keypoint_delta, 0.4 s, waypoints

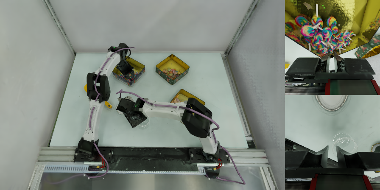R -58 893 348, -18 95 26, 82 0 57, 30. L -97 897 667, 21 97 13, 80 -24 55, 14. Camera 951, -2 86 51, 100 3 0

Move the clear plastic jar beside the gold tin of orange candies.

R501498499498501498506500503 L501500501497501499504499504
